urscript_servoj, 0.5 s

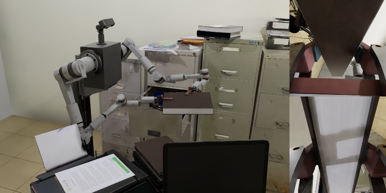R joints 112 -80 -139 -113 -41 49 152, 512 -51 379, 97 25 6, 3 14 -99, 46. L joints -141 -108 67 -53 -56 112 -7, 595 36 393, -25 -96 -14, -2 -14 99, 46. Camera 902 -1615 1007, -32 88 -34, 94 34 0
servoj([1.9594, -1.3972, -2.4218, -1.9784, -0.7194, 0.8573, 2.6457]) # right
rq_move(104) # right
servoj([-2.4611, -1.8801, 1.1770, -0.9326, -0.9816, 1.9502, -0.1280]) # left
rq_move(105) # left

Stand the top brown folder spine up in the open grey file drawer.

servoj([1.9620, -1.3968, -2.4177, -1.9847, -0.7130, 0.8516, 2.6401]) # right
rq_move(1) # right
servoj([-2.4584, -1.8813, 1.1809, -0.9313, -0.9740, 1.9562, -0.1416]) # left
rq_move(255) # left
